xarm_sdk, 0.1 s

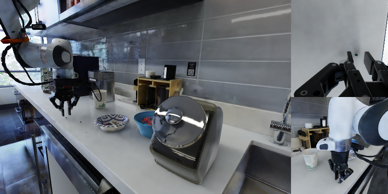R 429 235 28, -2 0 -100, -95 31 2, 26. Camera -6 -442 280, 86 46 -22, 48 -88 3
arm.set_servo_cartesian([429.4, 234.6, 27.9, 178.8, -0.4, -108.0])
arm.set_gripper_position(250)

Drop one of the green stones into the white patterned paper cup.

arm.set_servo_cartesian([427.2, 237.8, 19.4, 179.7, 0.2, -109.0])
arm.set_gripper_position(255)
